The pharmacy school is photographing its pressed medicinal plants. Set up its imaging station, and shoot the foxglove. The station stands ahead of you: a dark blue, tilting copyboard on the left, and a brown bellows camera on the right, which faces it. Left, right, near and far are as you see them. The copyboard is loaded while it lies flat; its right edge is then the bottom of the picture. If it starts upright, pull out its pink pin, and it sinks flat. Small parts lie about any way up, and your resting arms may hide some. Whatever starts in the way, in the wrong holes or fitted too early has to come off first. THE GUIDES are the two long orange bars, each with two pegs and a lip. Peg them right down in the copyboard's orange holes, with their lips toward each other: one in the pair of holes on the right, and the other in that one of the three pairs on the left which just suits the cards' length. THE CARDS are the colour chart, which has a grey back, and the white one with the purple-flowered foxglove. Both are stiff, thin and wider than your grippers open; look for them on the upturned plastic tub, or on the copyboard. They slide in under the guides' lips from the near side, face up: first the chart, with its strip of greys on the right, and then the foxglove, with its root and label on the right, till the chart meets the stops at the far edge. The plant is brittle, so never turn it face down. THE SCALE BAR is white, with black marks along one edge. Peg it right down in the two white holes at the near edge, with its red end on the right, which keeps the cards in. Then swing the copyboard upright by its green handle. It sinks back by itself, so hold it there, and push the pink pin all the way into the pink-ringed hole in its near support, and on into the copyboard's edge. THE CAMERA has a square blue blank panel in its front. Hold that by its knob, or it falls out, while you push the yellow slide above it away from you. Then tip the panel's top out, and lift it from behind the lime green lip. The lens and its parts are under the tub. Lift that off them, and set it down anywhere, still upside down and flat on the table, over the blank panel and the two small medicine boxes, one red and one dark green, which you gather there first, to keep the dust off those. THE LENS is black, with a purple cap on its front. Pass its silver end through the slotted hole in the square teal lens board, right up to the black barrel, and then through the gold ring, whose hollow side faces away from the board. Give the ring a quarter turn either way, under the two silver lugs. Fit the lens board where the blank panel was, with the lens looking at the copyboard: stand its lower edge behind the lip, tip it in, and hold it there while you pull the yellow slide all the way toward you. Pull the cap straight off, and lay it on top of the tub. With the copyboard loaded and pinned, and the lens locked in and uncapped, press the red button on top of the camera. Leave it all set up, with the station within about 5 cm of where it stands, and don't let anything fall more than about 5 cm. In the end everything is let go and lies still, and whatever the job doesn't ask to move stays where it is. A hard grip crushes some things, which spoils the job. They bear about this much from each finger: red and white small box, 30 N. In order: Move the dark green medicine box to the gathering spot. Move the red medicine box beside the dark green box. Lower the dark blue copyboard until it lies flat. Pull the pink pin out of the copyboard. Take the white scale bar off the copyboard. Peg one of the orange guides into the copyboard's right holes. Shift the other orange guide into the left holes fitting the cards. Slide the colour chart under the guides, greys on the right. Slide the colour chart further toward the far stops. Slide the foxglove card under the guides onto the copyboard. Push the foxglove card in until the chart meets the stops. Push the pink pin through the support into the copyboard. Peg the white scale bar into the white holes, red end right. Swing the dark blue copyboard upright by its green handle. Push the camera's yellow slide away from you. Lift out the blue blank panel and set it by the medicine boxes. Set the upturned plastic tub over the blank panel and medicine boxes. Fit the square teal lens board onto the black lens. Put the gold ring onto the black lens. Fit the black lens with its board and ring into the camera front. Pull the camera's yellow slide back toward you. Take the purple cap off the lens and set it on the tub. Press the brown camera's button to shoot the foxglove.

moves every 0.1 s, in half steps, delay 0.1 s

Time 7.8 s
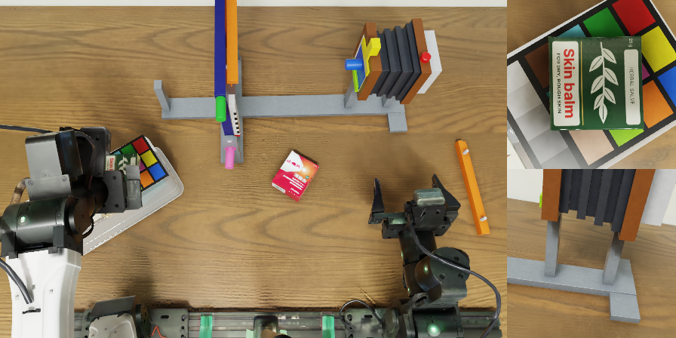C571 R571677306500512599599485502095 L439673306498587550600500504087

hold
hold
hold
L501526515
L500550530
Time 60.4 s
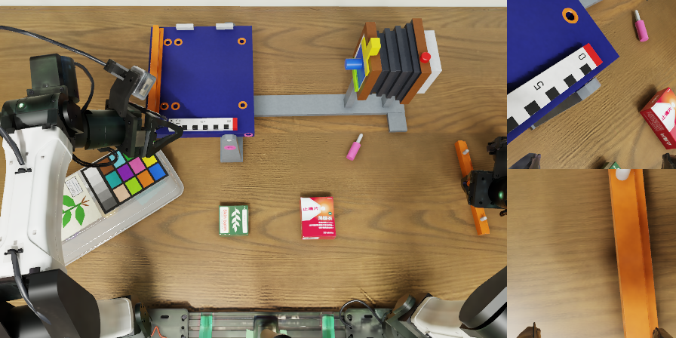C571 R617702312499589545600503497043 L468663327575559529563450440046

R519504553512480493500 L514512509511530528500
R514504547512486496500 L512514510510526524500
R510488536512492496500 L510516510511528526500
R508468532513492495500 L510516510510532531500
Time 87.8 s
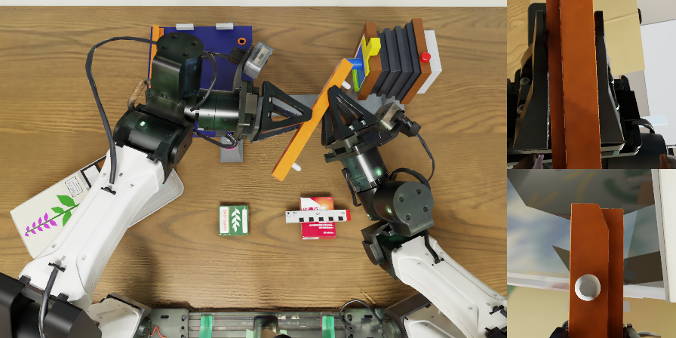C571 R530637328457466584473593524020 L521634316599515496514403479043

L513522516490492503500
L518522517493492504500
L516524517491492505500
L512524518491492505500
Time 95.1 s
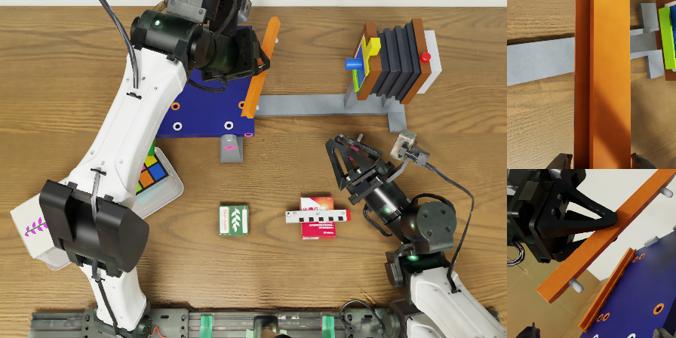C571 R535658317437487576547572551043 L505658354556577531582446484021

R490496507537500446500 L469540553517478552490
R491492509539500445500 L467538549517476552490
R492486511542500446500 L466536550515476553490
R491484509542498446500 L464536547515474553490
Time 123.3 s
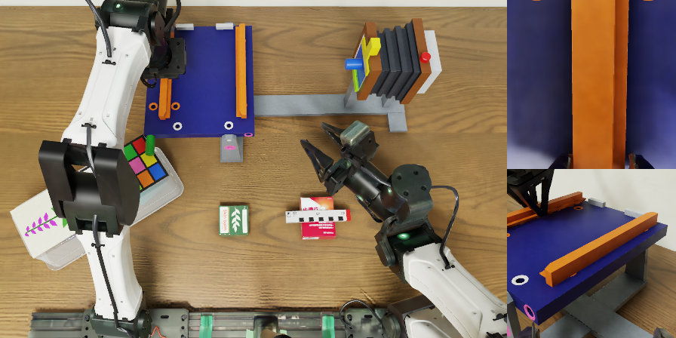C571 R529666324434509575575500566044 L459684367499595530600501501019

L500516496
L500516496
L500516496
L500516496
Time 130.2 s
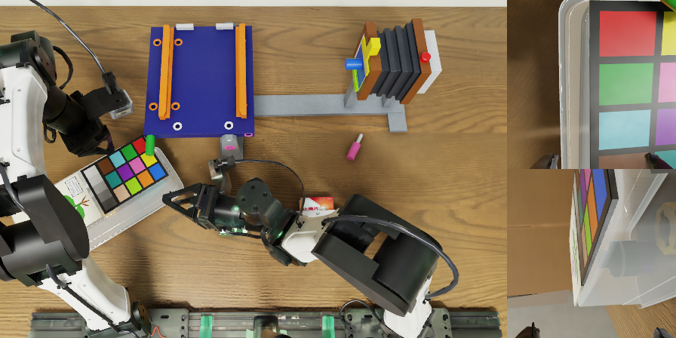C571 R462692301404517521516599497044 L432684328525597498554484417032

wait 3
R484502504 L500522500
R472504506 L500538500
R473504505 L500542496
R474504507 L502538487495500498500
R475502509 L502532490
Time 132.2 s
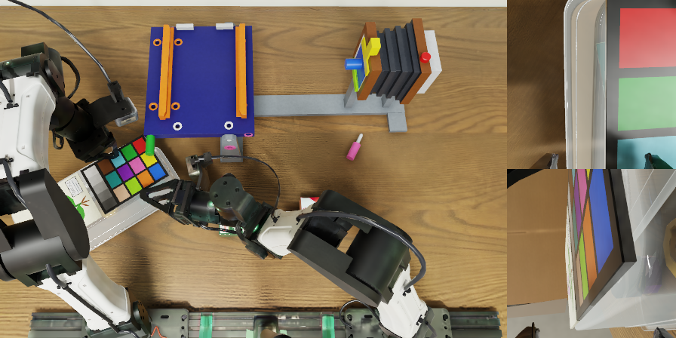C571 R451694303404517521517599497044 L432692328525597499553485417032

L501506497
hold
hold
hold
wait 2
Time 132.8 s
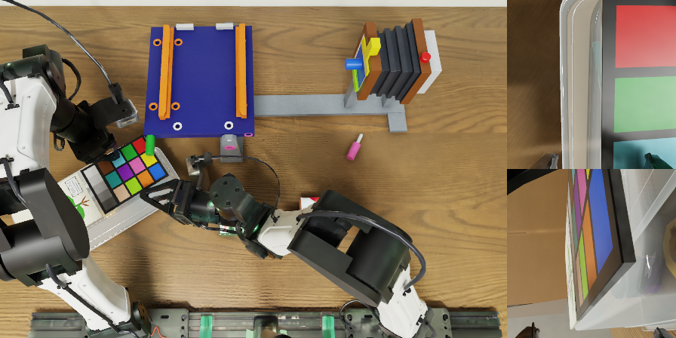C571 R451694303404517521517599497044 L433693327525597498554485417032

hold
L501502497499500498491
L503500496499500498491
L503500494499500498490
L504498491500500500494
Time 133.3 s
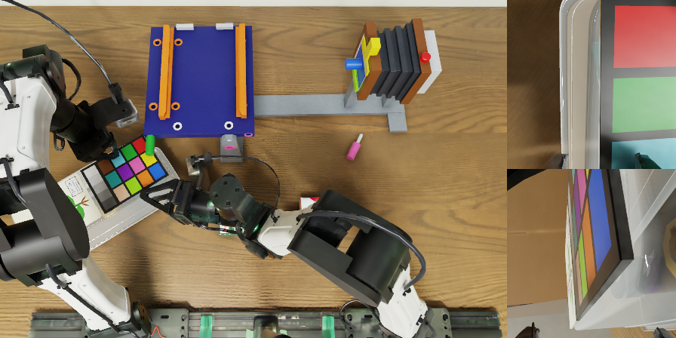C571 R451694303404517521517599497044 L433693327526597498554484417023

L505498488500502500493
L507498487500502500495
L508498485
L510498481
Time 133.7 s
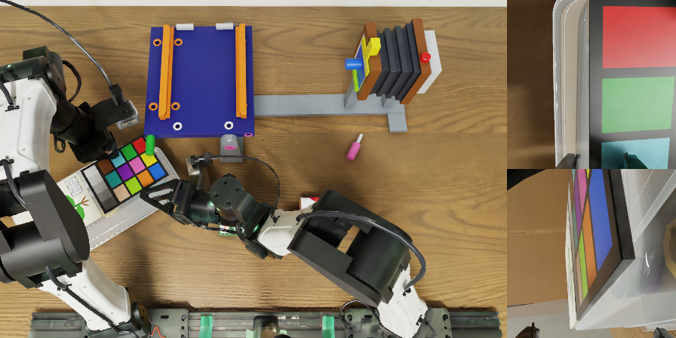C571 R451694303404517521517599497044 L433693327526596499554484417015

L515500474498502501505
L520502469496502502505
L521502466496500502508
L519502467496500500506
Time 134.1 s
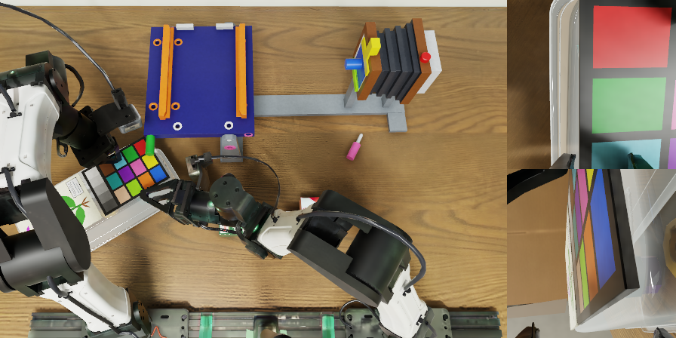C571 R451694303404517521517599497044 L435693325526597500554486417020

L517502468
L514502472
L514502472
L514502472
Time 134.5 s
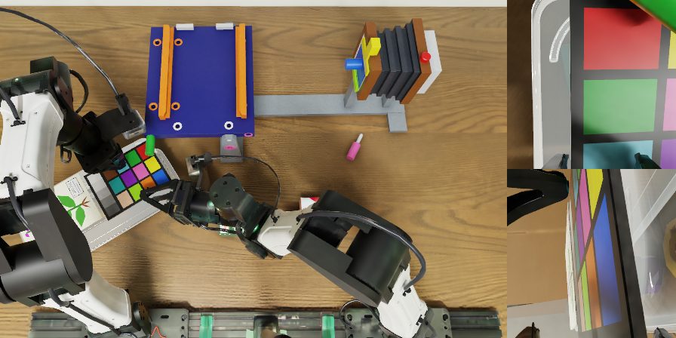C571 R451694303404517521517599497044 L437693322526597500554485417024

L514502472
L513502477
L510502481
L508502485
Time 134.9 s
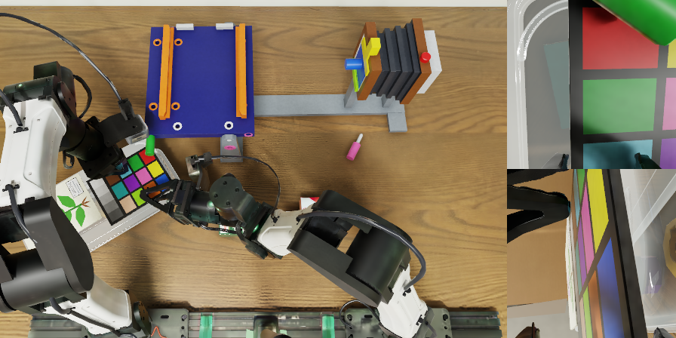C571 R451694303404517521517599497044 L438693319526597499554485417024

L507502487
L505502488
L505502488
L504502491
L504502491
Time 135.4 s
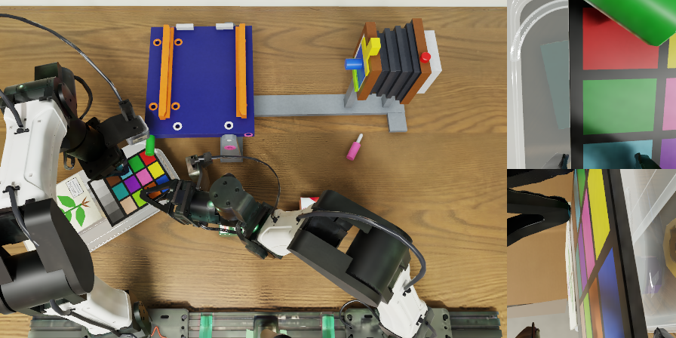C571 R451694303404517521517599497044 L438693319526597499554485417024

L504502491
L502502492
L502502492
L502502492
L500496500501502502500
L498490510505502502500
R500498500502500504486 L495478512
R501498502501500506486 L494470514505500502500
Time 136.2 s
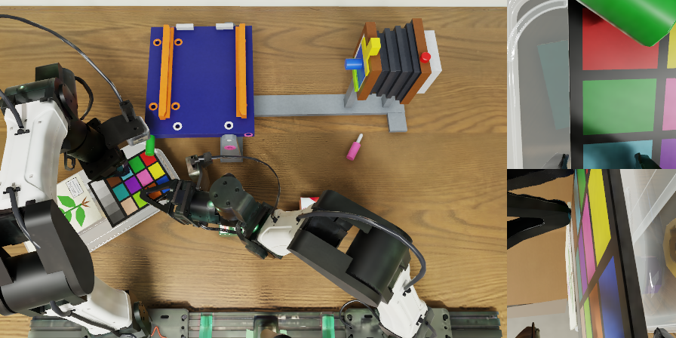C571 R451694303404517521517599497041 L439693319526597499554485417024

R502498504502500508493 L493464517506500503500
R504510503 L490462524510500502500
R504516500 L491466521508500502500
R504514498497500504486 L492468515
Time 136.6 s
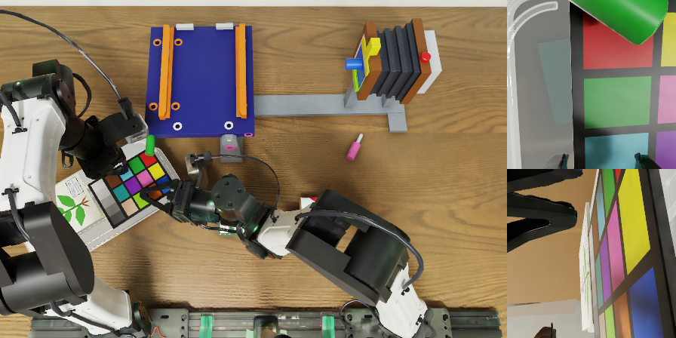C571 R451692304403513522513599499031 L439690319526597499554484417024

R504510498499500507486 L492468511503500501500
R505514497499500507492 L492468506
R505514497 L490474512504500500500
R507510496498500505491 L491480514
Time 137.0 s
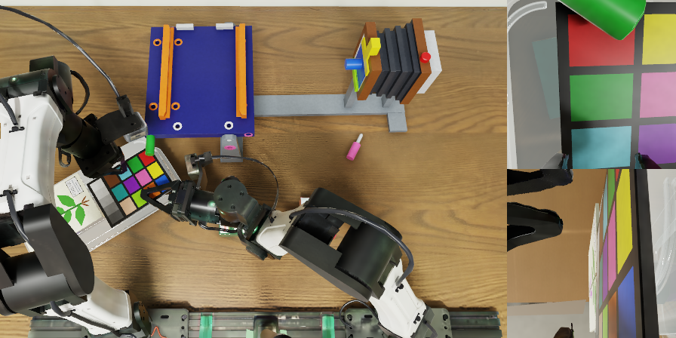C571 R451691304403507522507600500017 L439688318526596497554483418024

R507508496499498507492 L491482516
R506512494498498505489 L491484516505500502500
R505518493496498500493 L491484516
R506510494 L490484515
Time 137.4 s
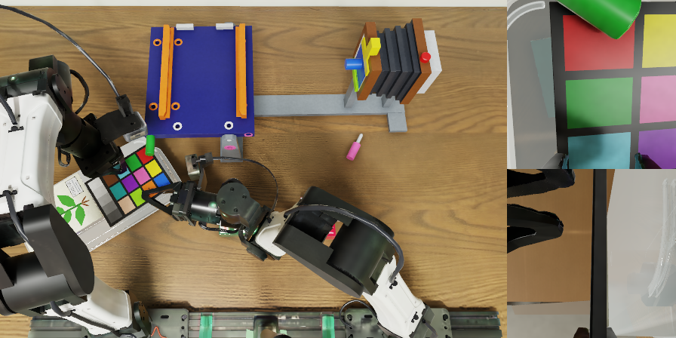C571 R451691304403503522503600500003 L439687318526596497554483418024

R506504494 L492490511
R506506494 L496496505
R506506494 L496498502
R506508494
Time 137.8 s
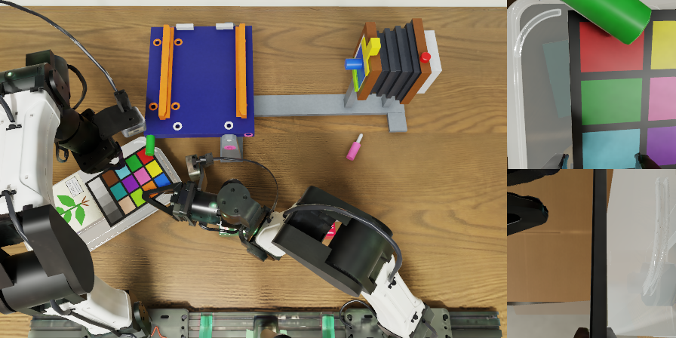C571 R451691304403503522503600500003 L438685319526597499554484417024

R504506495
hold
hold
hold
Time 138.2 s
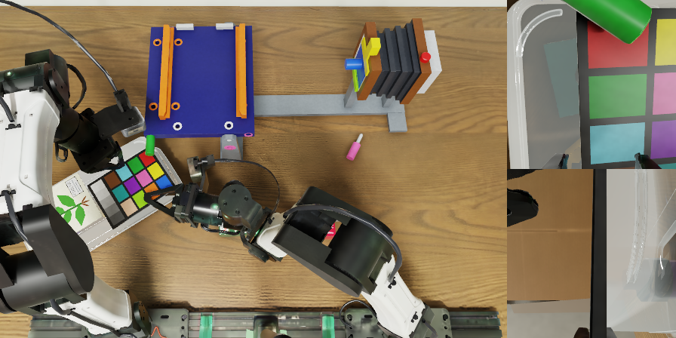C571 R451692303403504522504600499003 L438685320526597499554485417024

hold
R500490500503500501498
R499480503504500503498
R504484491
R509486479
R514488475
R515488476500500500498
R514490472
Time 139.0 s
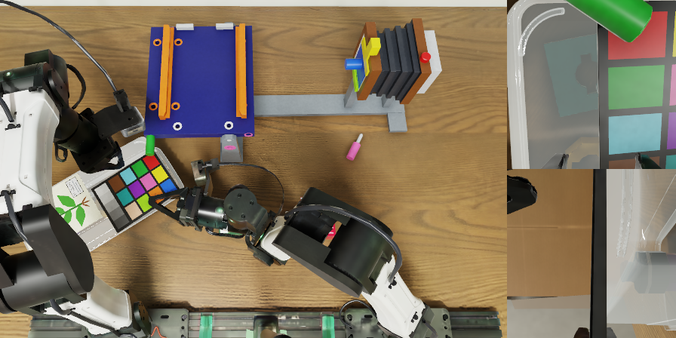C571 R454693301402503522503600499003 L438685320526597499554485417024

R514490470
R513492468501502497498
R511494469
R509494475
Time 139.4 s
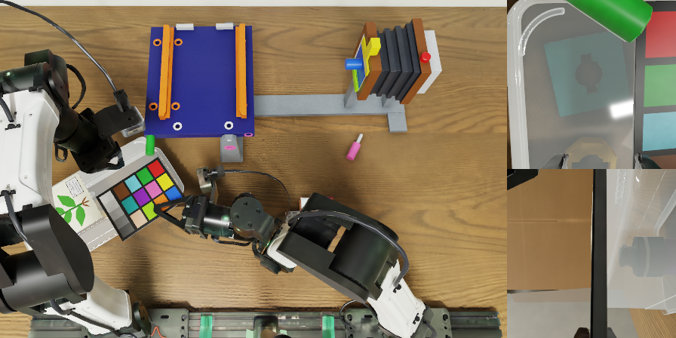C571 R456693297402504522504600499003 L438685320526597499554485417024

R508494480501500497498
R508492480
R508492480500500496498
R507492478
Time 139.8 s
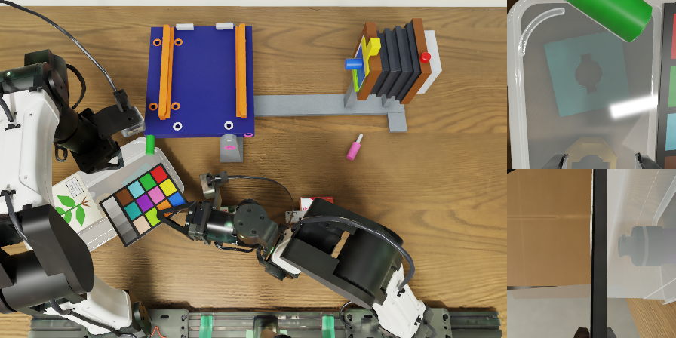C571 R458693294402504522504600499003 L438685320526597499554485417024

R507492483
R502494487
R501494493
R501494493
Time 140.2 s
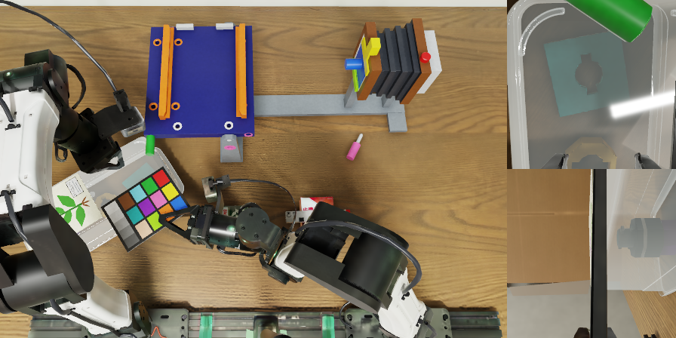C571 R459692293402505521505600498003 L438685320526597499554485417024

R501494493
R499494494
R498494496
R499496498
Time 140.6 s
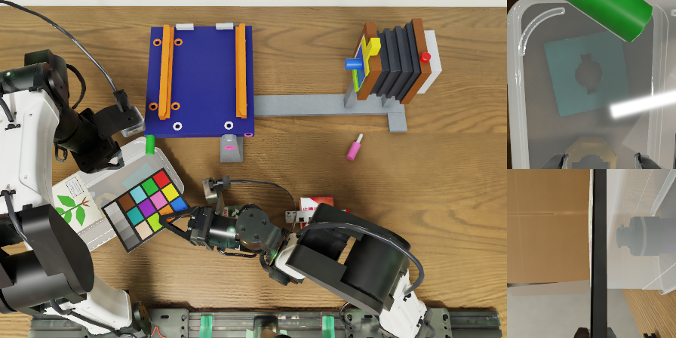C571 R459692292403506522506600498003 L438685320526597499554485417024

R499496498
hold
hold
hold
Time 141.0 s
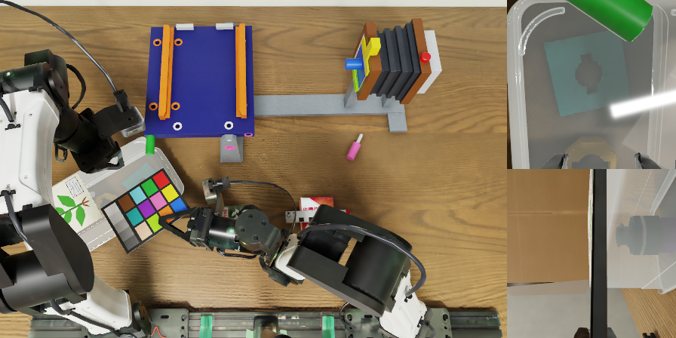C571 R459692292403506522506600499003 L438685320526597499554485417024

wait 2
L500496500503500501500
L500490500504498500500
R506454503499502498498 L515448494512502501522
R513410507 L530404488518506500522
R536402517500504491498 L545394492529512498511
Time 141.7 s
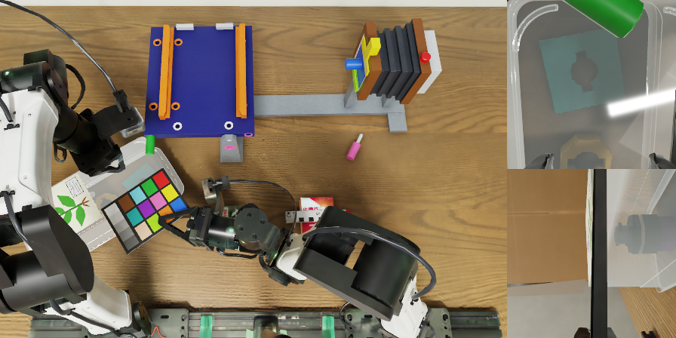C571 R459690291403510522510599497003 L438683318526597498554484417040

R555414527501504488498 L559404496537516496500
R569440536500504484498 L571428489533518494500
R574454537498504483498 L575438487529520491500
R575460535495502482498 L576440482528518489500
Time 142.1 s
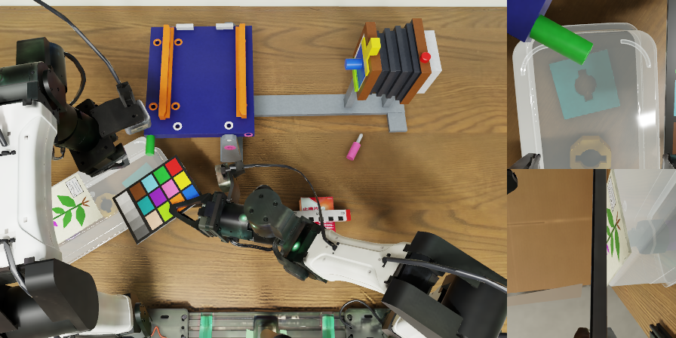C571 R468678294405522524521598493003 L445669317525596511548498412046

R574458533494500485498 L576442482527518488500
R570450538494498489498 L575446483527518488500
R564436539493498495498 L576450485526516489500
R560428540495498498498 L576452485525516487500
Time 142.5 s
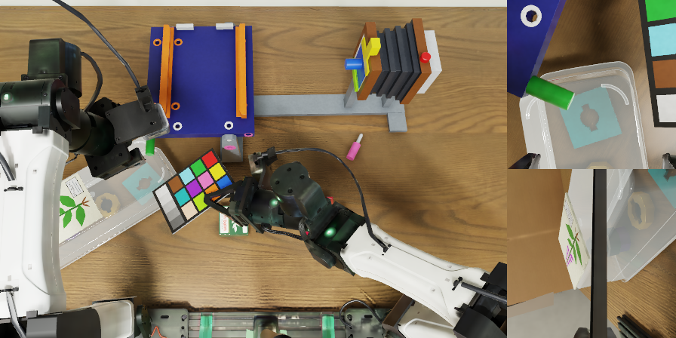C571 R484677298411539524536592482003 L455660316528593522538510408046

R559426539491498505498 L576450480525516487500
R560428540489498508498 L572446478526516489500
R562432540485500510498 L574444477526516489500
R537442528492496511498 L551460482519510490500
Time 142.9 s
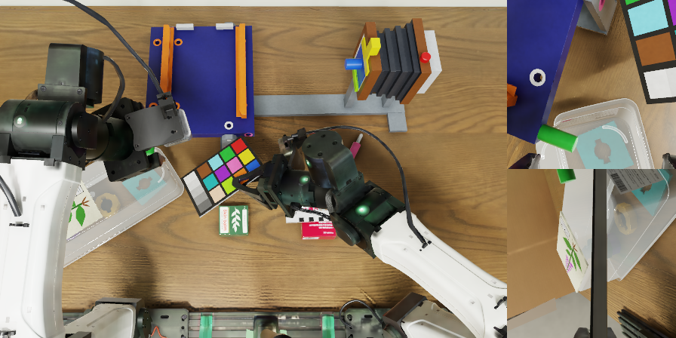C571 R496671304414546522539587470003 L465653314533589531529522407046

R536440529489498513498 L552456483521510489500
R544440531482498512498 L563448482524514490500
R550440539481502510498 L568444479527516490500
R546438544477502512498 L559474496520508491500
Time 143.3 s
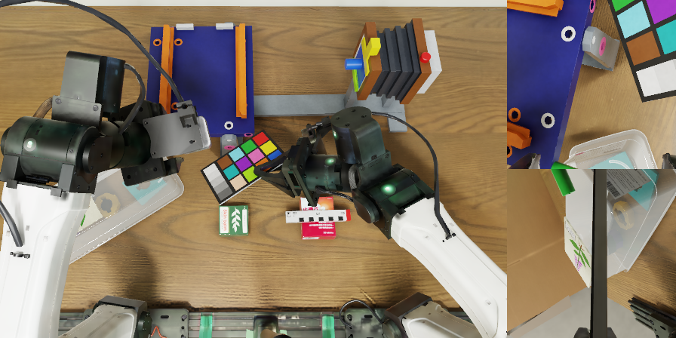C571 R505666307414548519537583458003 L474647312539584538523531408046

R542446545469504510498 L547504511515502494500
R525460539478502510498 L529522507
R514462540479502511498 L513526495
R510466540470504512498 L506512494
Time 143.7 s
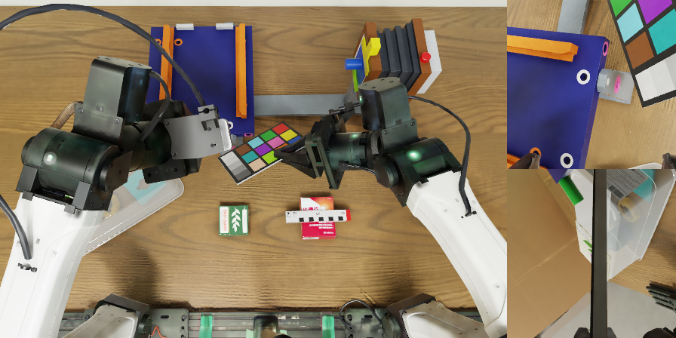C571 R512661311414550515534575443003 L480645314542579544520539410046

R501470545462510509498 L506508494
R490472544458512511498 L508508494
R482476539457514509498 L508508494
R480480535459512508498 L505504493
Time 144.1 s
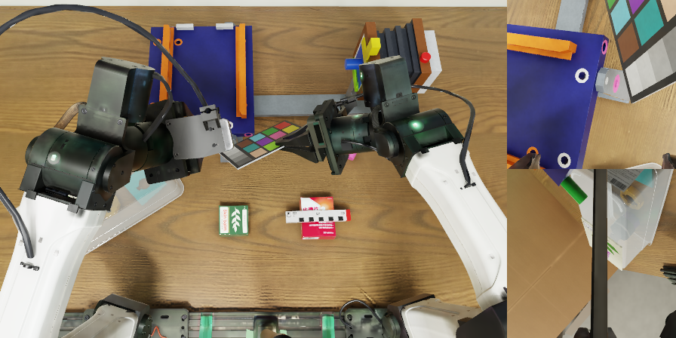C571 R512658315414551509531564429003 L481646314542580543521538410046

R480484531463512506498 L502498495
R485486526474508507498 L501496497
R484488522476508506498
R483490523473508505498
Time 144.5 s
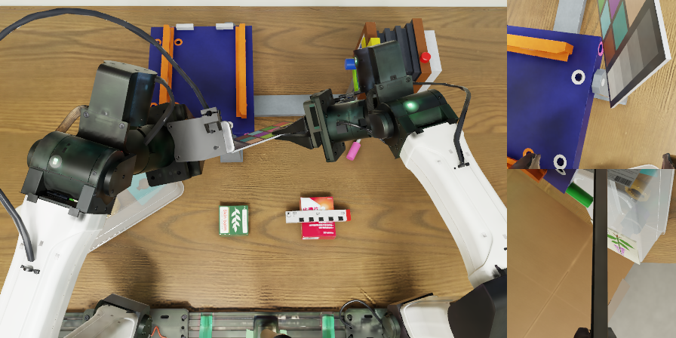C571 R511657319415552506526552419003 L481646313542579544521538410046

R479490525471508504498
R479490525471508504498
R484492522478506505498
R489492517485504506498
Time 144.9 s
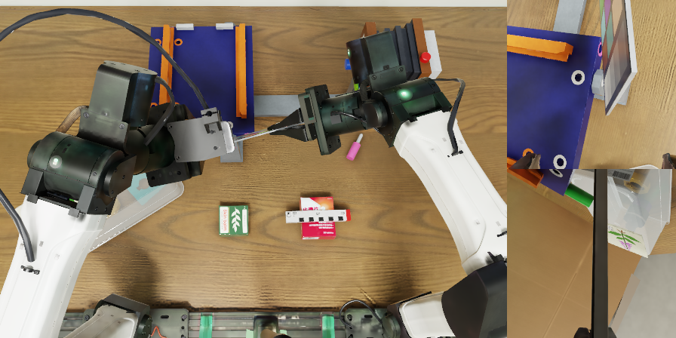C571 R509656320415553503523542412003 L481646313542579544521538410046

R491492514489502506498
R491494514492502506498
R492494515494500506498
R491494514494500506498
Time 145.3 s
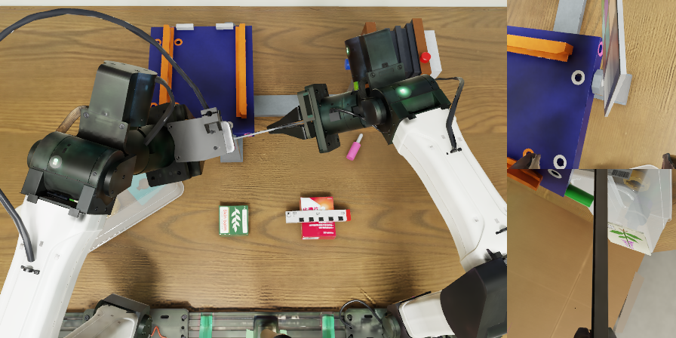C571 R509656320415553503522540411003 L481646313542579544521538410046

R493494513497500506498
R497496506
R498496505
R500498504
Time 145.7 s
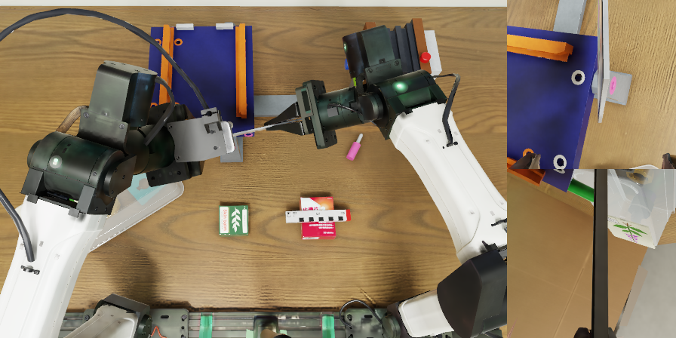C571 R508655321414551501521538410003 L481646313542579544521538410046

R500498504
hold
hold
hold
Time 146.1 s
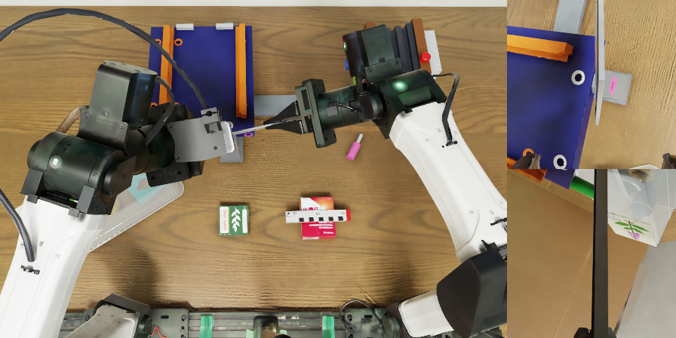C571 R508655322414550501521538410003 L481646313542579544521538410046

hold
L511522512
L520540521
L520552521
L511538512494498501500
L508534514492498502500
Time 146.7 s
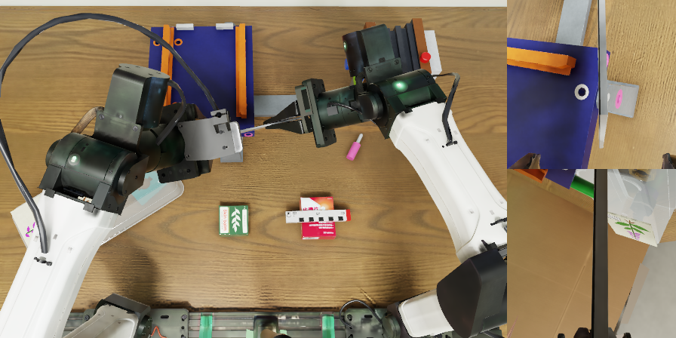C571 R508655322413550501521538410003 L484651316544578545520540411046

L510532515
L511536517
L508536511495498503500
L506530511
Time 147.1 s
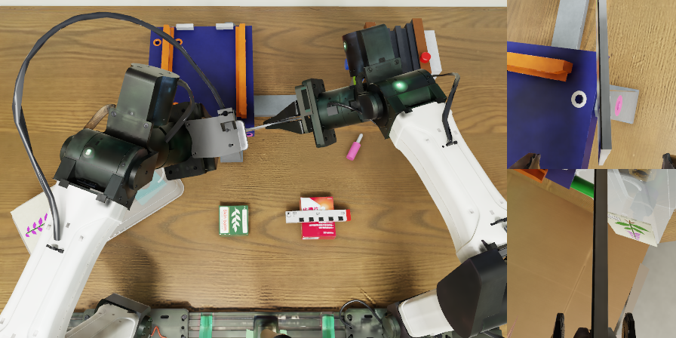C571 R508655322413550501521538410003 L486655318544578544520540410046

L505526509
L506524511495496503500
L507526510495496503500
L506526511494496501500
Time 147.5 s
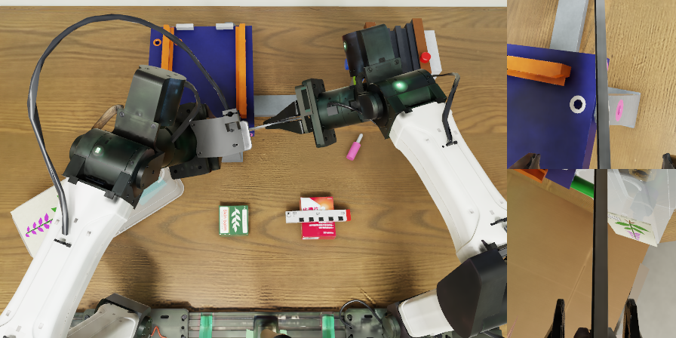C571 R508655322413550501521538410003 L487657319544578544519540410046

L502522508494496501500
L500518504
L500514504
L499512503
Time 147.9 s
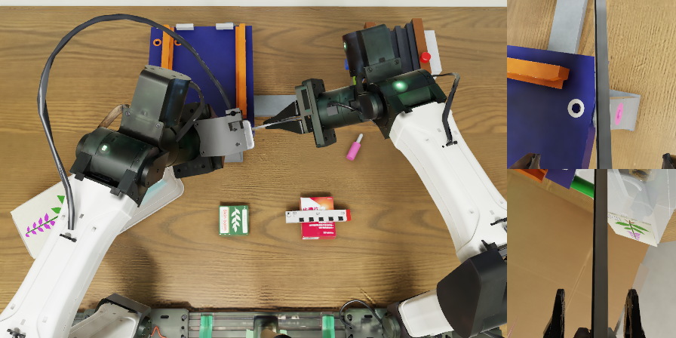C571 R508655322413550501521538410003 L488659320544579544520539410046

L499512503
L499512503
L499510503
L499506503
hold
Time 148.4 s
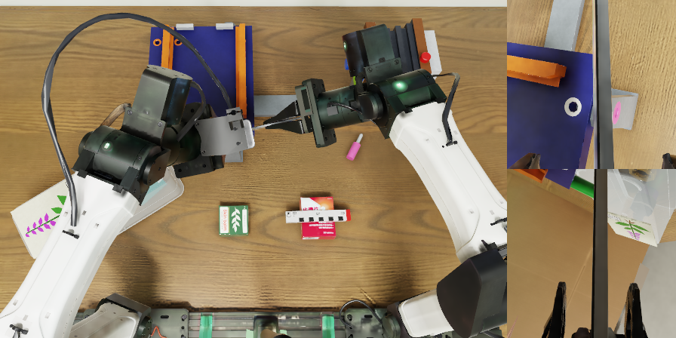C571 R508655322413550502521538410003 L488660320543579543520538410046

hold
hold
L500500500500500500460
L500500500500500500460
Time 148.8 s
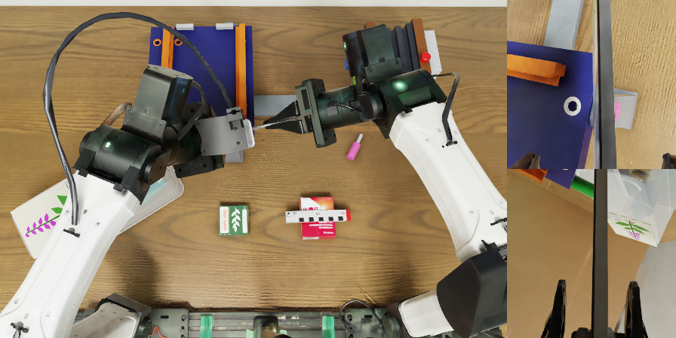C571 R508655322413550501521538410003 L488660321543580543521538410035

L500500500500500500477
hold
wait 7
R500502500501500497540
R500502500502500499540
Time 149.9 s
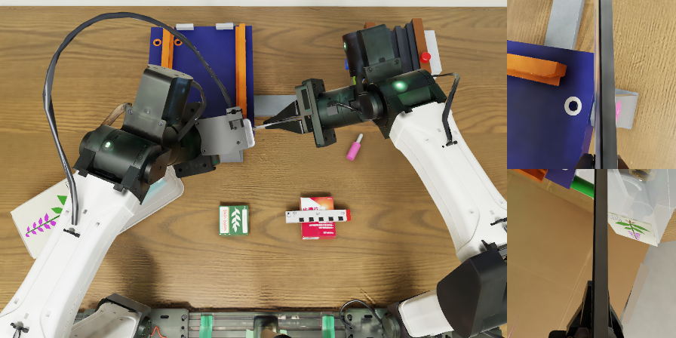C571 R508655322414550502520538410010 L488660321542580543521538410002

R500500500502500499525
hold
hold
hold
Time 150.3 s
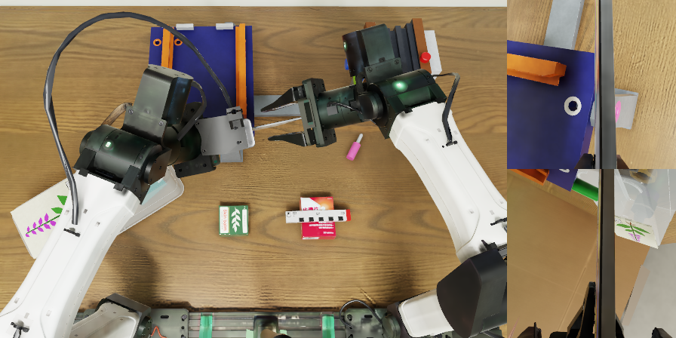C571 R508655322414551502520538410042 L488660321542580543521538410002

hold
R522488499
R540480499
R547472502
R533474507506500503500
R525478505505498504500
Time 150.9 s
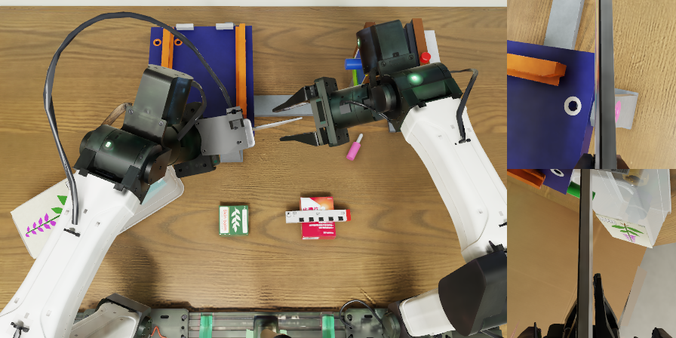C571 R513653321415553502521537409042 L488660321542580543521538410003

R523480501
R524480503
R520482503
R517484502
